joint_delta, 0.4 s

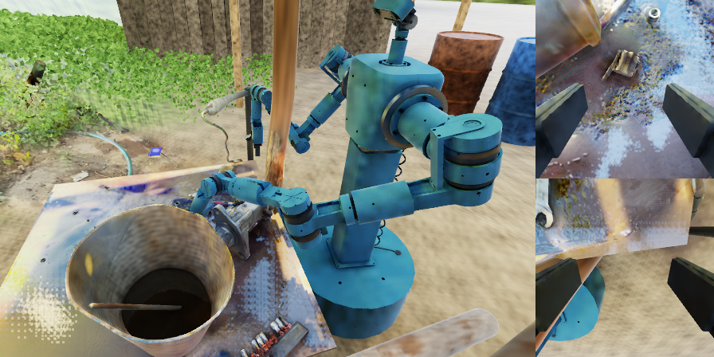R joints 129 -87 73 105 19 -139 -154, 384 -422 132, 1 -1 -100, 1 -100 1, 72. L joints 19 99 3 -35 -71 46 -15, 693 55 66, 41 -29 -87, -60 -80 -1, 64. Camera 476 858 835, -9 -82 -56, -99 11 0

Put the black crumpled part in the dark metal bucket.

L564550476660407310701501
